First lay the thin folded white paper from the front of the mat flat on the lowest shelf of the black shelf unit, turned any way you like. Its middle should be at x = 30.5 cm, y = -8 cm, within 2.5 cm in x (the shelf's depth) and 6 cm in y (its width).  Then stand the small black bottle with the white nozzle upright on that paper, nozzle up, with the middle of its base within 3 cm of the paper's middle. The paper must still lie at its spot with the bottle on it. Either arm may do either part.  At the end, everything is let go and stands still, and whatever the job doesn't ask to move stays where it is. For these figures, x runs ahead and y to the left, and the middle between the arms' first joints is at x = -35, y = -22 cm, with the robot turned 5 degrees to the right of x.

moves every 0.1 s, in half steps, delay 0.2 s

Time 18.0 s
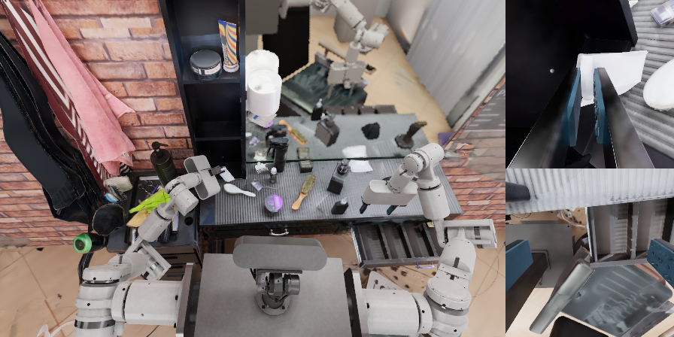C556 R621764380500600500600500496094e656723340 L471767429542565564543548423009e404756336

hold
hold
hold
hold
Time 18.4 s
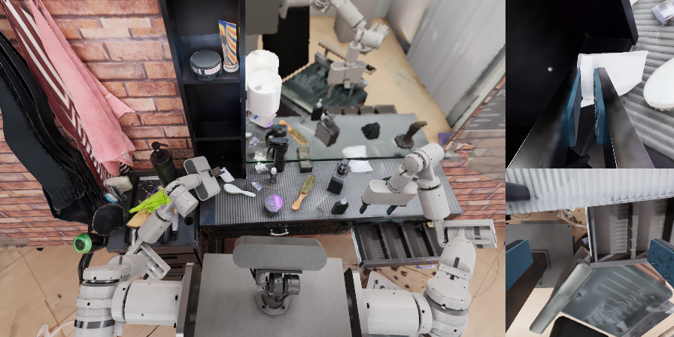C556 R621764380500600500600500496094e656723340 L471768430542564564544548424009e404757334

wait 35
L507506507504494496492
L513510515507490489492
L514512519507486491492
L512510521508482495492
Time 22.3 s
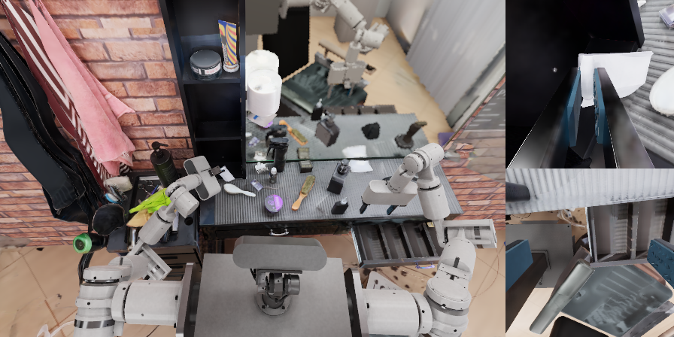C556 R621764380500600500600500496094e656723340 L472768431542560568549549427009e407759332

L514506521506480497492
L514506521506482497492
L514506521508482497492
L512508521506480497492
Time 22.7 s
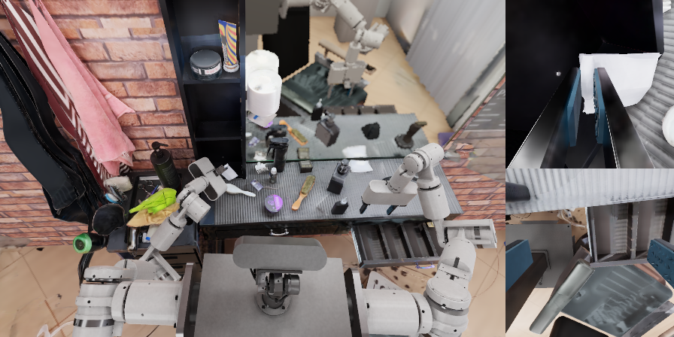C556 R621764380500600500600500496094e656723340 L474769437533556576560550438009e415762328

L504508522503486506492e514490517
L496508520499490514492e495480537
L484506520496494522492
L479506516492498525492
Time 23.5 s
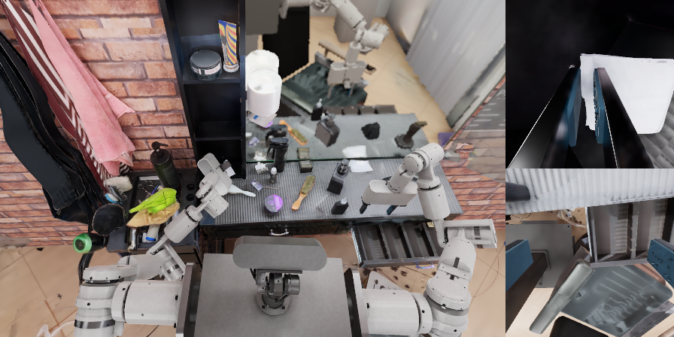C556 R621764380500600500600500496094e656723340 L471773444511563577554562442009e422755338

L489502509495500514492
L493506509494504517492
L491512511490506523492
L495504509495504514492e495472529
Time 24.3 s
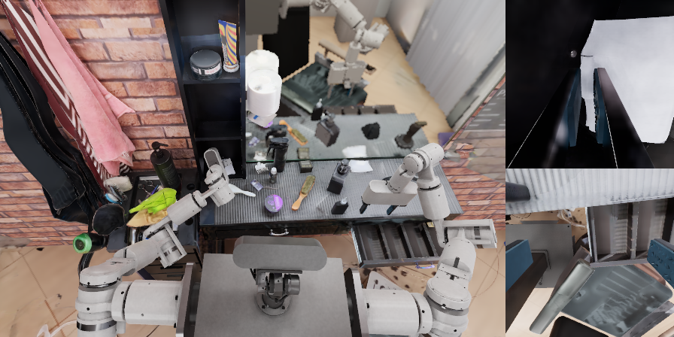C556 R621764380500600500600500496094e656723340 L467777448498572570533566433009e421744350

L506506503497508506492
L506508503495508509492
L506508503495508509492
L508506503497508508492
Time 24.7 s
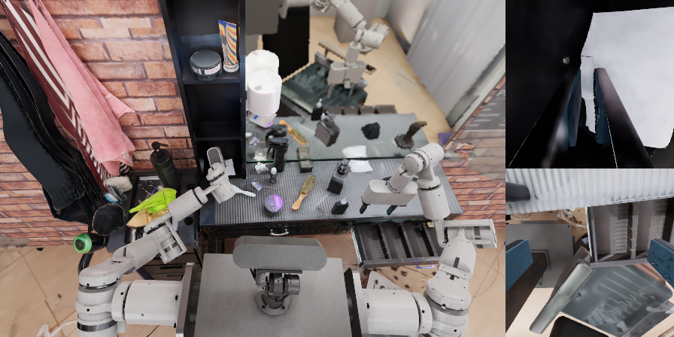C556 R621764380500600500600500496094e656723340 L468779448498574567524566428009e421741352

L506506501497508506492
L504502502
L502504502498504504492
L504506502497504506492
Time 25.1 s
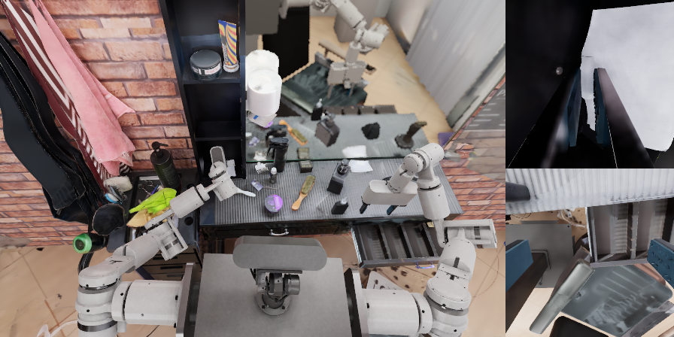C556 R621764380500600500600500496094e656723340 L470780449498576565517565426009e422739354

L504504502496504504492
L504502502496504504492
L502504502498504504492
L504504502498504504492
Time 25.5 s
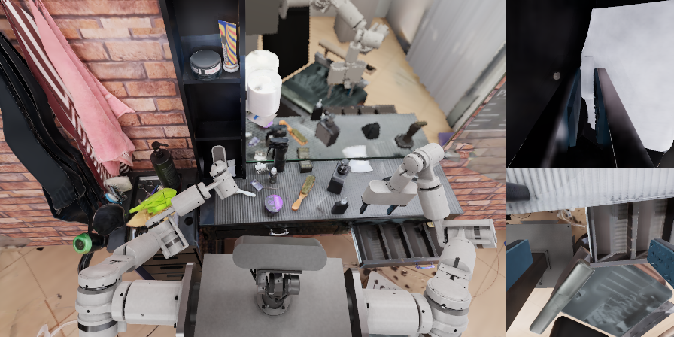C556 R621764380500600500600500496094e656723340 L470781449497577564512563424009e423738355

L504504502498504504492
L504502502498504502492
L502504500498504502492
L502504502
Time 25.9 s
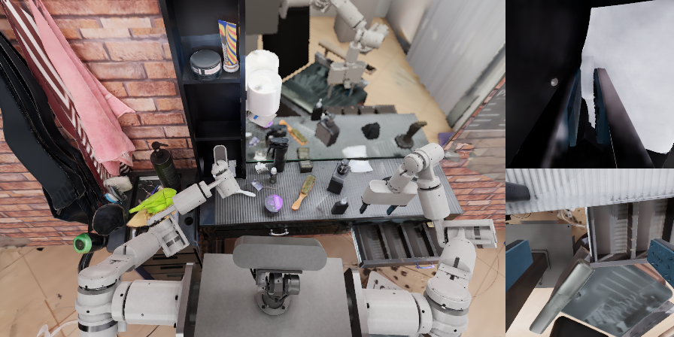C556 R621764380500600500600500496094e656723340 L471782449497578563509563423009e424736356

L502504502498502502492
L502504502
L504502502498502502492
L504502502
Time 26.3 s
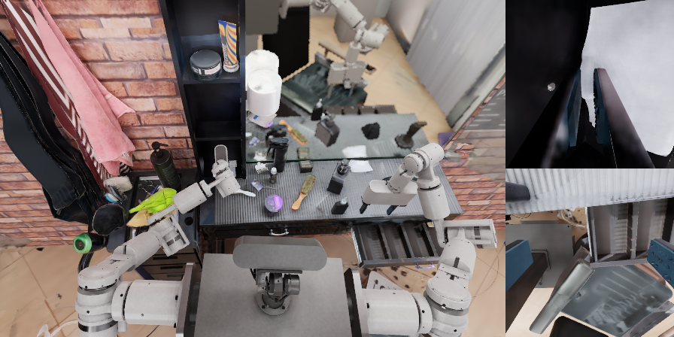C556 R621764380500600500600500496094e656723340 L471783450496578562507562422009e424736356

L504502502498502502492
L502502500
hold
hold
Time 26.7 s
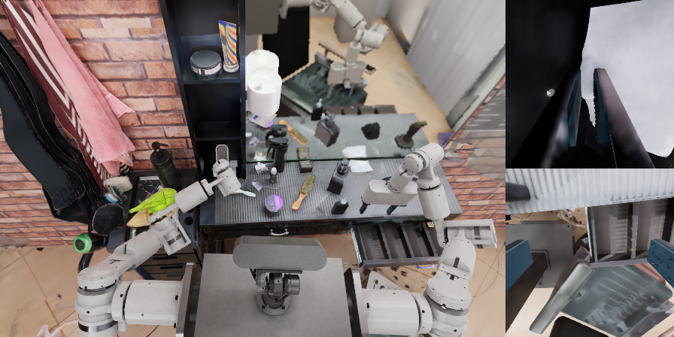C556 R621764380500600500600500496094e656723340 L472783450496579561505561421009e425735357

hold
L500500498500500500514
L500500498500500500508
L499492494
L499486488
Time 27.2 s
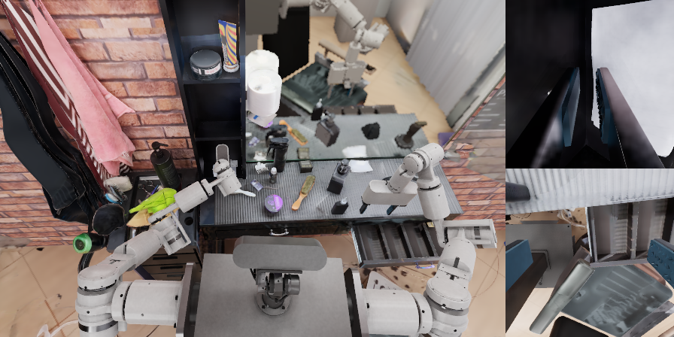C556 R621764380500600500600500496094e656723340 L472783450496579561505561421016e425735357

L499484488
L499484488
L499482488
L497484488
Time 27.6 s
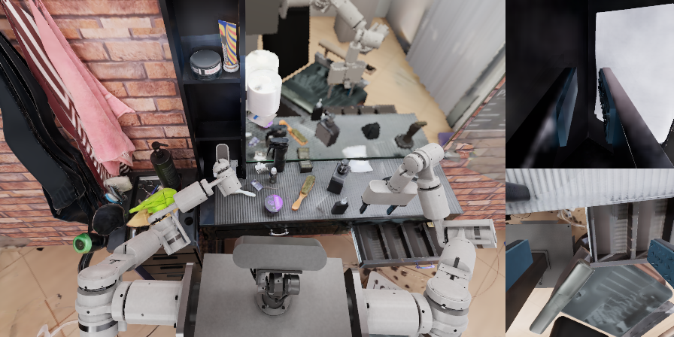C556 R621764380500600500600500496094e656723340 L472779448496579561505562421017e425735357

L497490494
hold
hold
hold
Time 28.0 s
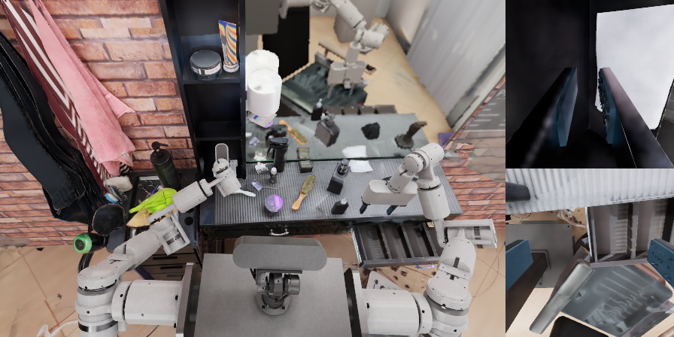C556 R621764380500600500600500496094e656723340 L472777446497579561505562421017e424735357

L497502492e498504498
L490502475492500501500e497508494
L477502452482500502500e497512492
L467500431476502500500e495516488
L462498413472504501500e493522485
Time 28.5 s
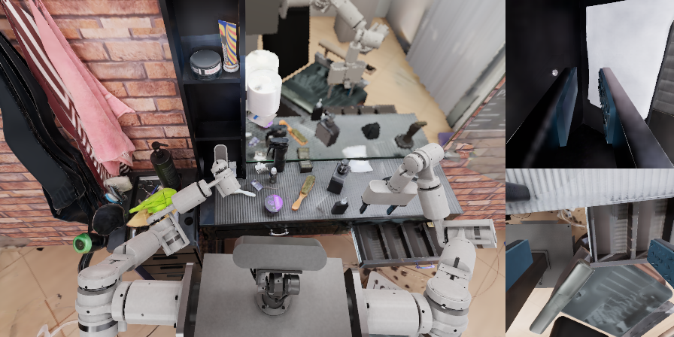C556 R621764380500600500600500496094e656723340 L469777441495582556504557418017e424736356

L457498400470508499500e494524482
L452496394468510499500e494526480
L450494394470512499500e496522482
L453490402474514498500e494520482
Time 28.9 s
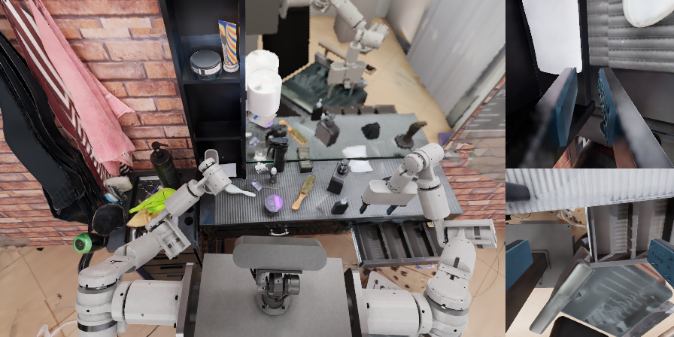C556 R621764380500600500600500496094e656723340 L460776420498593537498537407017e423741353

L458492414478514500500e497516484
L466494433484512499500e499512488
L478496460490506499500e499508492
L493498485e500502498
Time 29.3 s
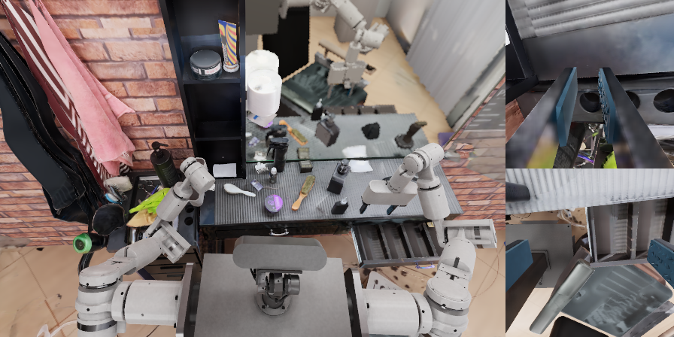C556 R621764380500600500600500496094e656723340 L452775404501597522490522403017e422744350

hold
hold
hold
hold
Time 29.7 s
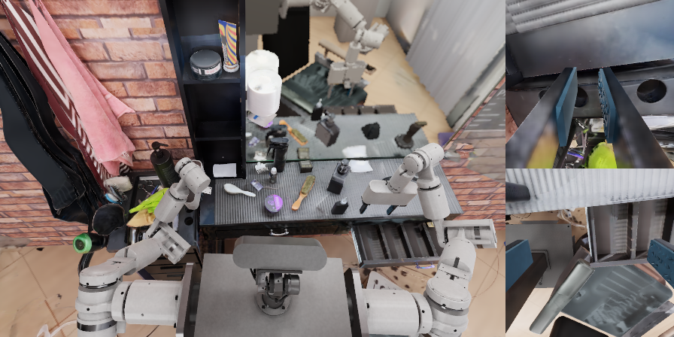C556 R621764380500600500600500496094e656724339 L450774400502598519488519403017e422745349

R496504500500496504500e502504496
R484514503503488512500e505516486
R472524505506478522500e510530473
R463530507511470529500e514540460
R461530512517466535500e519546450
R465524513523464536500e523548442
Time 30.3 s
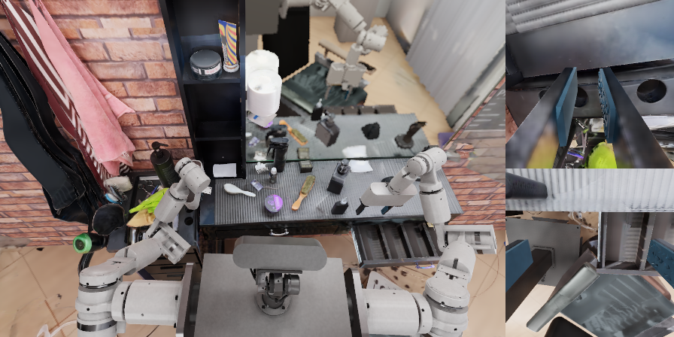C556 R615768382484599503598515513094e658729334 L450774400502598519488519403017e422745349

R471514517529466533500e522544438
R480506518533470527500e522538438
R490498517532476521500e521530440
R497494514530482517500e519522448
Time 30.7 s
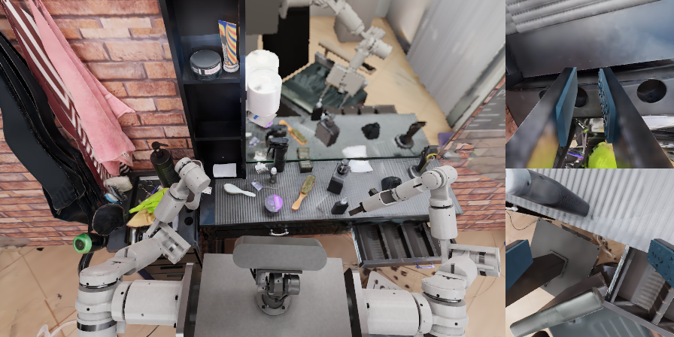C556 R609771386461591515587530540094e662737324 L450774400502598519488519403017e422745349

R501492512523486512500e514516459
R503496506514492505500e508508477
Re503504490
hold
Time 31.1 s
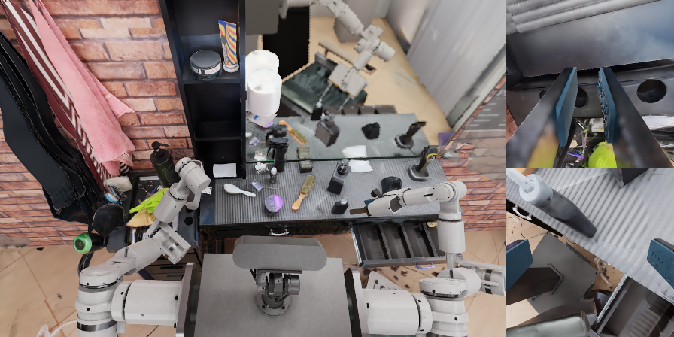C556 R609769389449582527577529557094e665741315 L450774400502598519488519403017e422745349

hold
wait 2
R492502503509490507500
R483506508518480516500
R480510506518478518500
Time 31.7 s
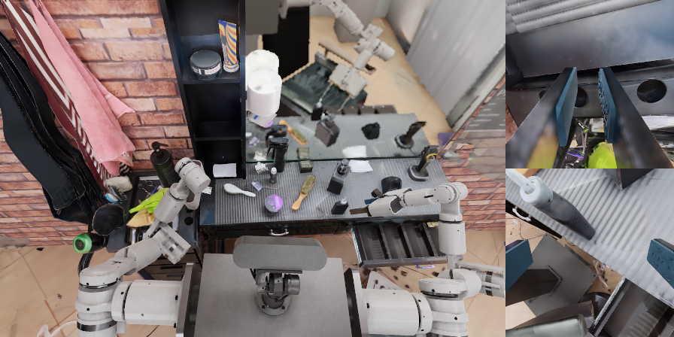C556 R608769389446580528574528562094e665743312 L450774400502598519488519403017e422745349

R480510506518480518500
R480508506520480518500
R478508504518478518500
R480508504518478520500
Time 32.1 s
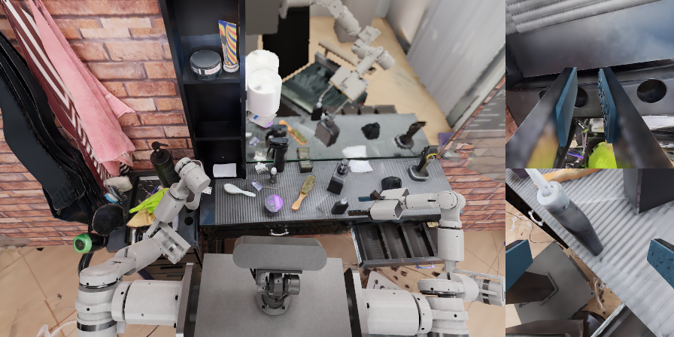C556 R605771390434569529560526575094e664746308 L450774400502598519488519403017e422745349

R480506506520480520500
R480508506518480518500
R478506506518478518500
R478506504520478518500
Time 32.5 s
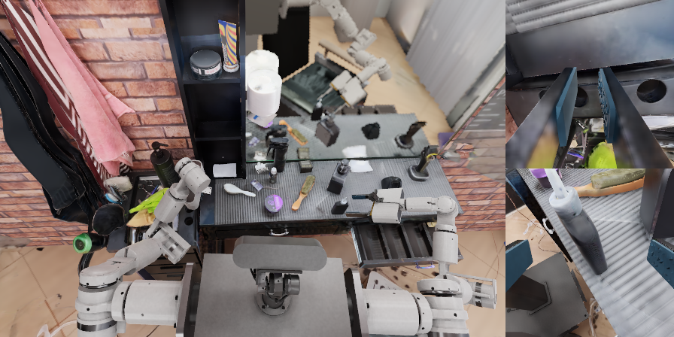C556 R601772392421555526544521588094e659750308 L450774400502598519488519403017e422745349

R478506504520478520500
R480506504518480518473
R480504504516482517473
R486502501511488511483
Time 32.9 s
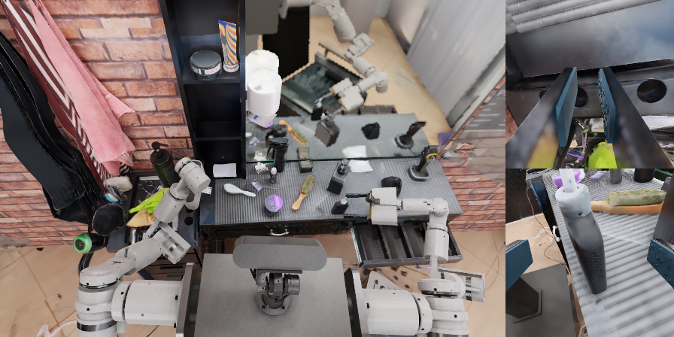C556 R596775393409538519524510596085e654752313 L450774400502598519488519403017e422745349

R488500501511488511495
R488502501513486511500
R486502503511486511500
R492502503507492507500
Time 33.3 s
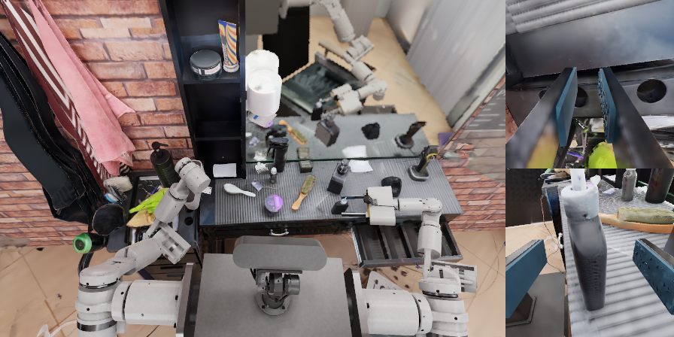C556 R593775393405529512513502599070e650751319 L450774400502598519488519403017e422745349

R498500500500498502460
R500500500500500500460
R500500500500500500460
R500500500500500500466
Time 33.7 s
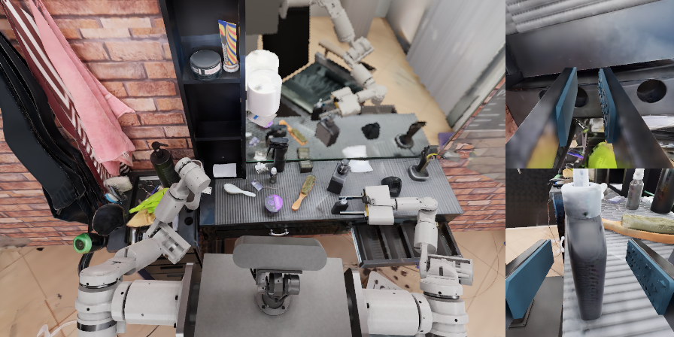C556 R592775393404525510510500600046e648749322 L450774400502598519488519403017e422745349

R500500500500500500479
R500500500500500500490
R500500500500500500490
R500500500500500500490
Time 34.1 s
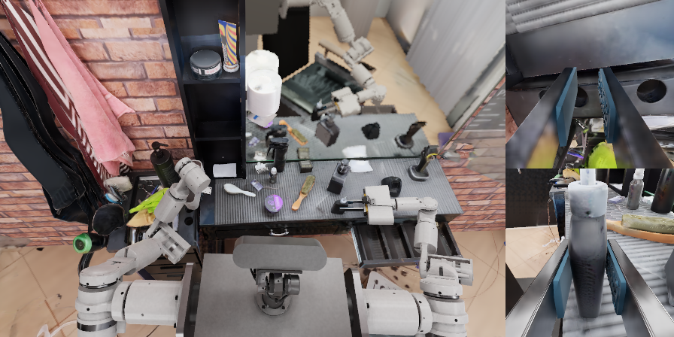C556 R592776393404526510510500600022e648749322 L450774400502598519488519403017e422745349

R498488500
R496476500
R496474500
R498474500
R500484500
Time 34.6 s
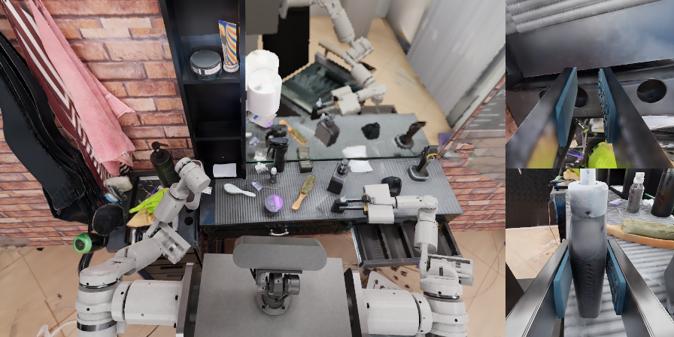C556 R591772393404526509509500600022e649749322 L450774400502598519488519403017e422745349

R500496500
hold
hold
R496498502e498500500
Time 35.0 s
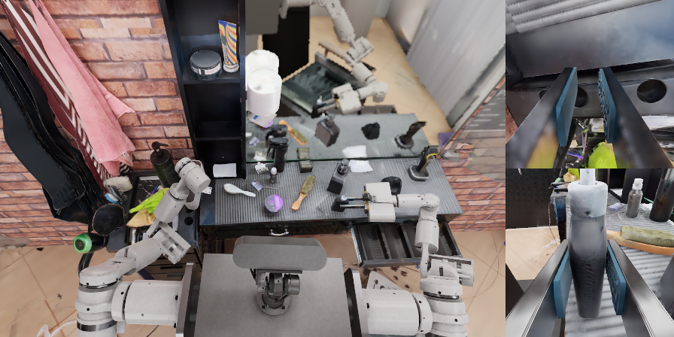C556 R591770393404526509509500600022e649750322 L450774400502598519488519403017e422745349

R482490506502502498490e494504499
R465480511501504494490e489510495
R449472515503506494490e483514494
R439460516505508493490e479518492
R433446512508510495490e477518490
R428436509510510497490e477518490
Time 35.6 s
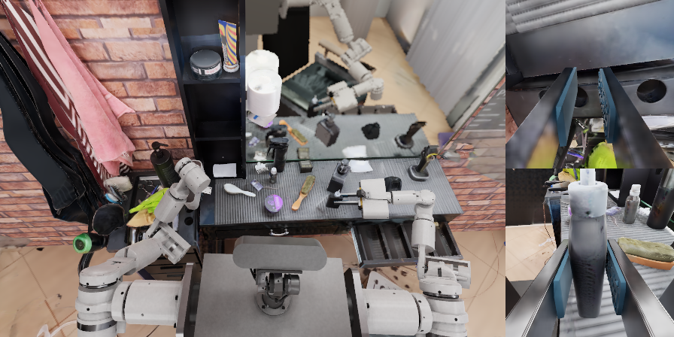C556 R581764396406530514514498599022e646752320 L450774400502598519488519403017e422745349

R430430500510510499490e477518490
R437428494510512503490e477518488
R447434491511510505490e481516488
R459448490507506505490e485510493
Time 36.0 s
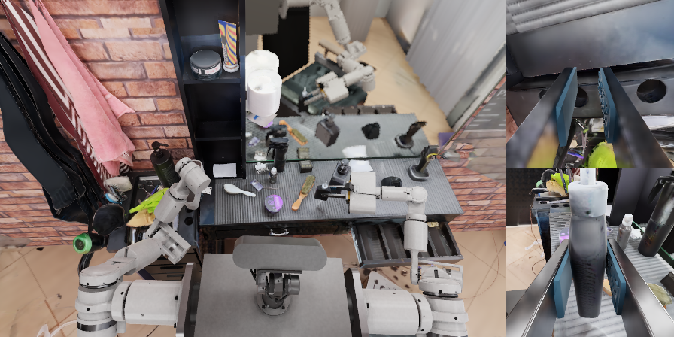C556 R567749397407529524522491597022e642756318 L450774400502598519488519403017e422745349

R475468492504504504490e492506497
R492488497e496502496
hold
hold
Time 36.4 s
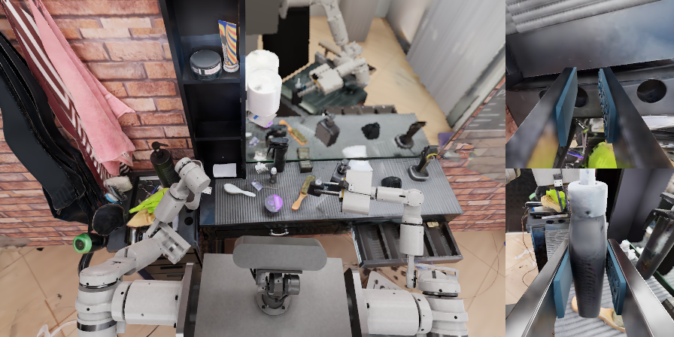C556 R561741395407526527525488596022e639758317 L450774400502598519488519403017e422745349

hold
hold
R493504507498502500490e496500502
R474516523492506501490e485502507
R448532543484512499490e467504513
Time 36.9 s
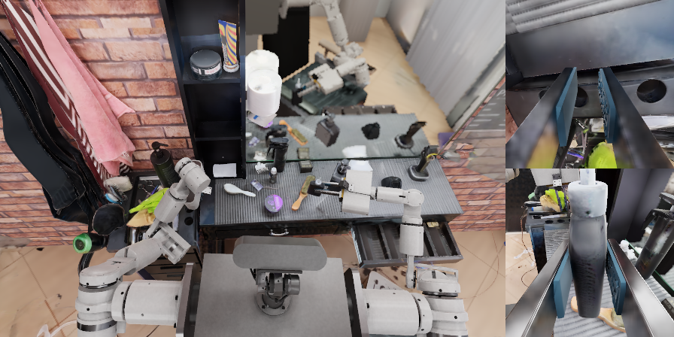C556 R561741395408526528526488596022e638758317 L450774400502598519488519403017e422745349

R421542560480518500490e452504521
R398550566482520500490e440504522
R377554562484522497490e432500524
R362550553487520495490e426496527
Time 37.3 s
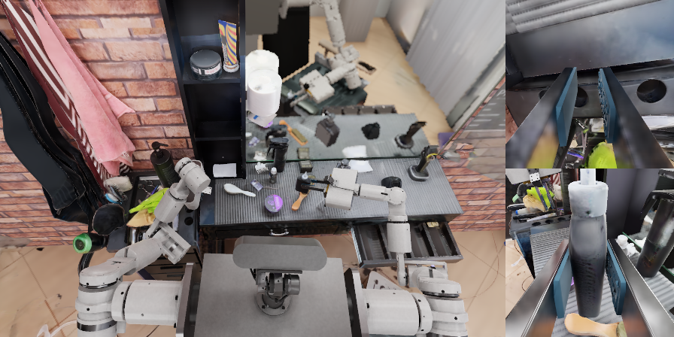C556 R545751407412530536538502593022e629758321 L450774400502598519488519403017e422745349

R353538544495518492490e423490531
R350522530503516494490e424486529
R353502514512512495490e426484525
R359484501518506496490e432480522
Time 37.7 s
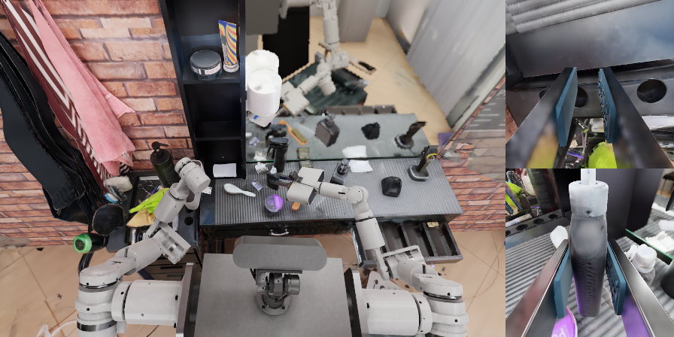C556 R515760417419536546551505586022e614757326 L450774400502598519488519403017e422745349

R371470490522502498490e440480520
R392466482520500500490e451482515
R418468482518498500490e465486511
R453478488512500501490e480492506
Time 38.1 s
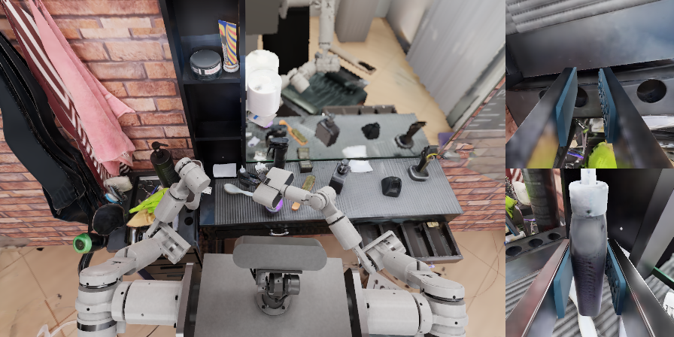C556 R488756415421531553554493584022e602753330 L450774400502598519488519403017e422745349

R481490494e492498501
hold
hold
hold
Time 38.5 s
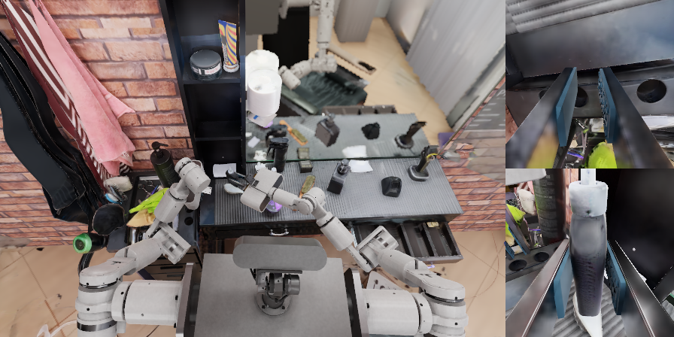C556 R482753413421528555554489583022e598752331 L450774400502598519488519403017e422745349

hold
R501502506e498498502
R500508522498508502490e488498499
R500514538496518504490e473500492
R498520548496524504490e459500488
R497526553496526504490e450498485
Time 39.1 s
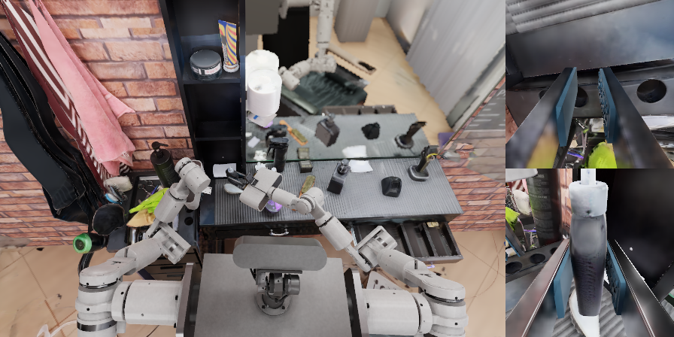C556 R482754416423528558558490581022e596752330 L450774400502598519488519403017e422745349

R494526549496526504490e446496483
R492524541497524506490e444494481
R487522531497520506490e446492481
R482520522498516504490e450490483
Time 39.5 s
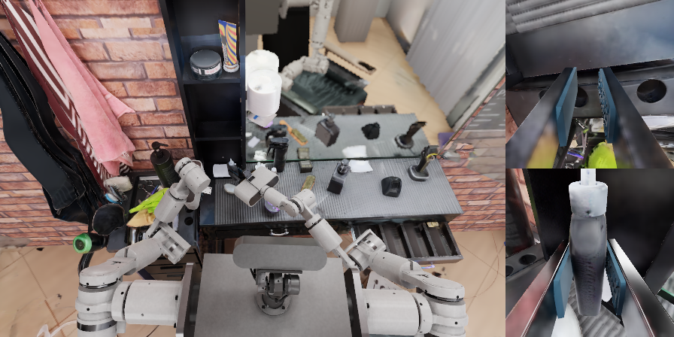C556 R482760428436527572574496567022e585751327 L450774400502598519488519403017e422745349

R481516512500512504490e456490484
R484512503500508504490e469494487
R490506501e481496492
R494502501e492498497
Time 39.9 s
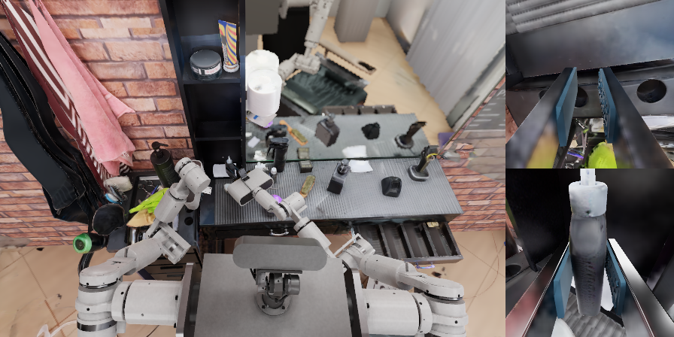C556 R478764431442526578580500560022e577750324 L450774400502598519488519403017e422745349

hold
hold
hold
hold
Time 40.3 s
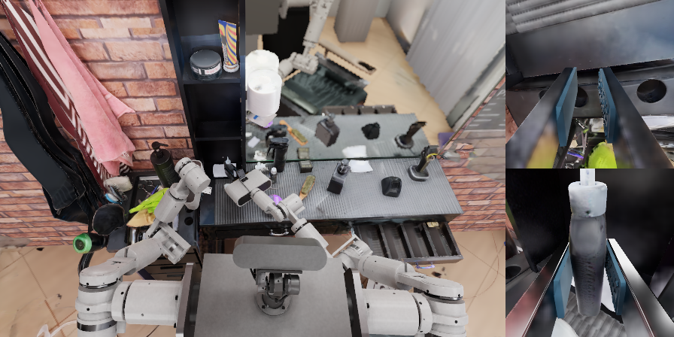C556 R478765431442526578580500559022e575749324 L450774400502598519488519403017e422745349

R497502508
R492504519
R490504523
R490504521
R492504521
R490502523
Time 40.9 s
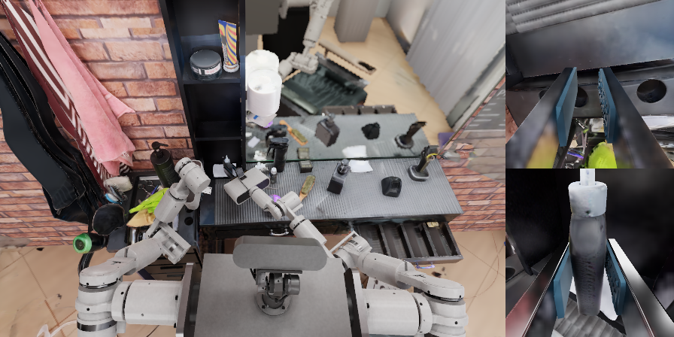C556 R476766435443526578580500559022e574746326 L450774400502598519488519403017e422745349

R490504523
R490504521
R493508515
R495512507
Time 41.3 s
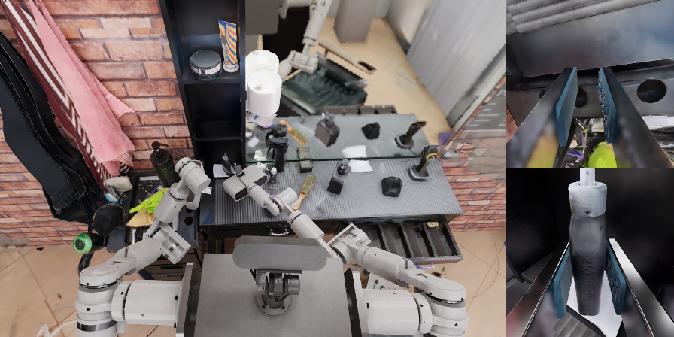C556 R474768440443526578580500559022e571741331 L450774400502598519488519403017e422745349

R498514502
R498510502
R500506500500502500516
R500502500500502500516
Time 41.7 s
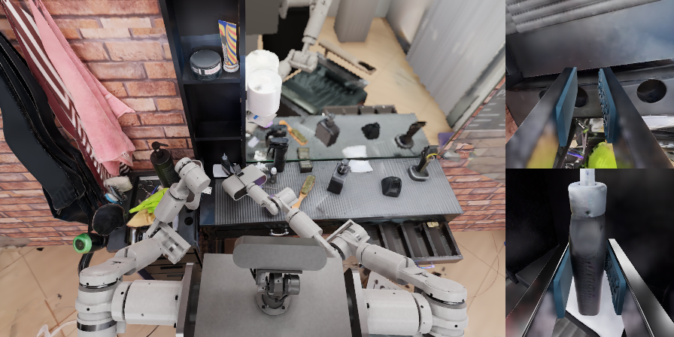C556 R474770441442525578580500559022e570738332 L450774400502598519488519403017e422745349

R500502498498500500510
hold
hold
hold
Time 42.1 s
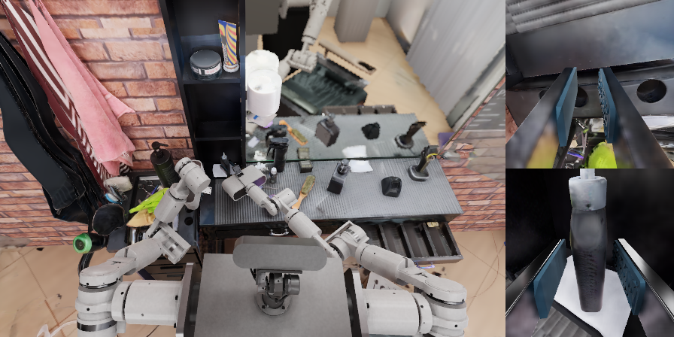C556 R474771441443526578581501559037e569738332 L450774400502598519488519403017e422745349

R505496491
R511492485
R514494481
R514492481
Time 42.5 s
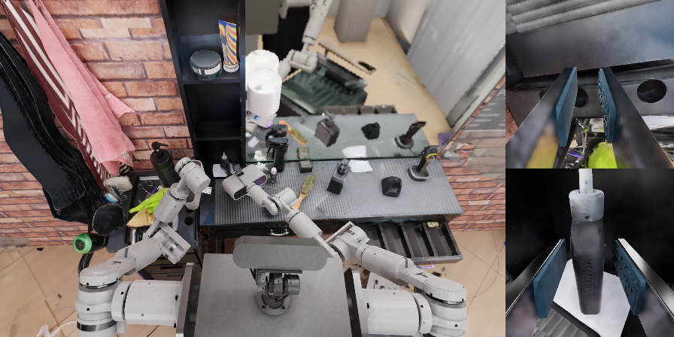C556 R475769440443525578581501559037e571740330 L450774400502598519488519403017e422745349

R512492481e528520495
R512492481e530518499
R514488483
R512486483
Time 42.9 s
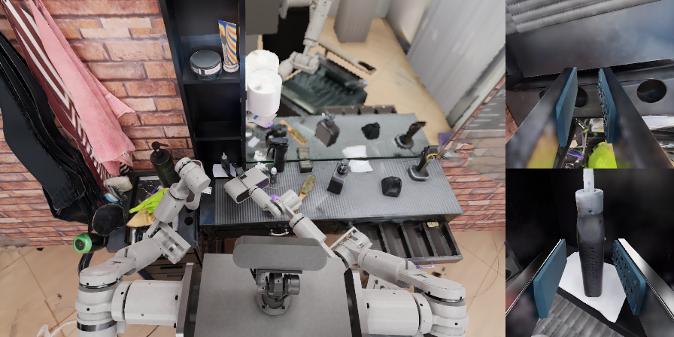C556 R477766436443525578581501559037e575746328 L450774400502598519488519403017e422745349

R512488483
R510488483
R510486481
R510484481
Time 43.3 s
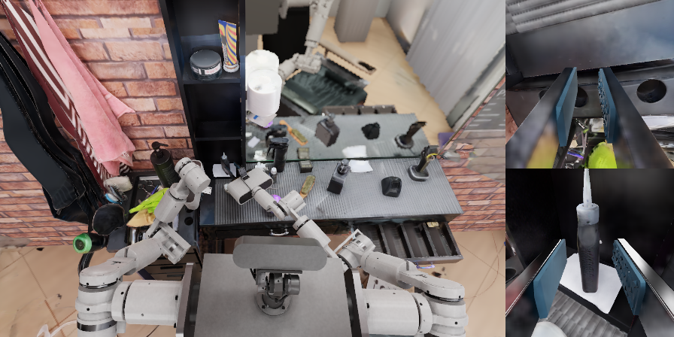C556 R480763433443525578581501559037e579749326 L450774400502598519488519403017e422745349

R508486483e522506504
R508486483e523504508
R507490491
R502500496
